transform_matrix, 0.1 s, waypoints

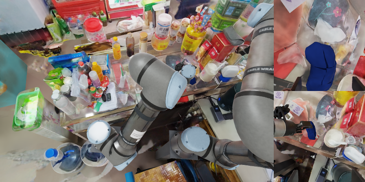R 422 -479 433, 20 16 -97, 62 -78 0, 87. L 493 -313 69, 46 -32 -83, 66 -50 56, 84. Camera -147 47 994, 46 2 -89, 7 -100 1
right matrix: 0.754 0.625 0.203 0.422 0.605 -0.781 0.158 -0.479 0.257 0.004 -0.966 0.433; gripper: 0.087
left matrix: 0.595 0.657 0.462 0.493 0.803 -0.501 -0.322 -0.313 0.020 0.563 -0.826 0.069; gripper: 0.084

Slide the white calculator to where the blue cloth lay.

right matrix: 0.752 0.626 0.204 0.422 0.606 -0.780 0.159 -0.479 0.258 0.004 -0.966 0.433
left matrix: 0.640 0.612 0.465 0.460 0.761 -0.588 -0.273 -0.275 0.106 0.529 -0.842 0.144
